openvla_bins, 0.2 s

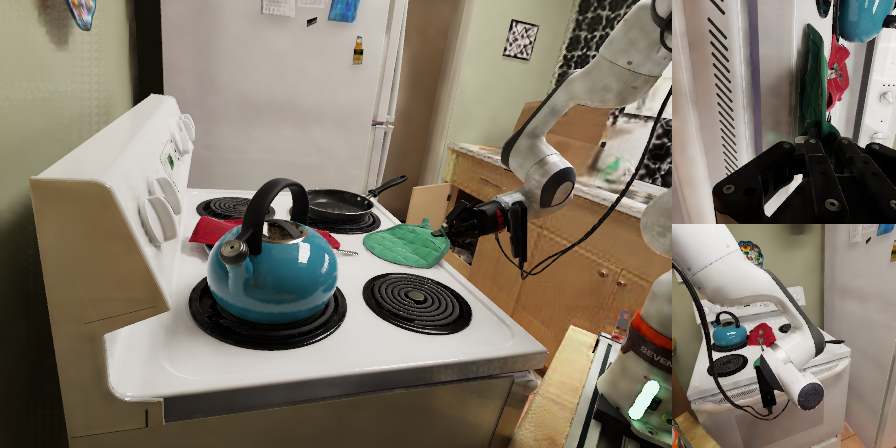R 238 29 919, -94 31 -16, -21 -87 -43, 10. Camera 395, 13 -93 -36

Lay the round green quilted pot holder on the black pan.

128 116 123 128 128 128 1
